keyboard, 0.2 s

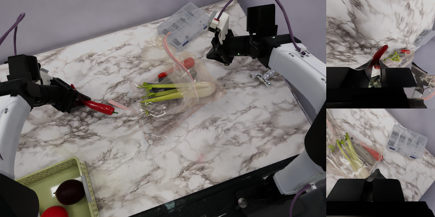R 150 608 402, -72 58 38, 43 -4 90, 0. L -276 652 255, 28 89 37, 51 -46 72, 22. Camera 743, -1 95 33, 100 1 0

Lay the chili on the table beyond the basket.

L> a23 f5 w3 i2 e3 x22
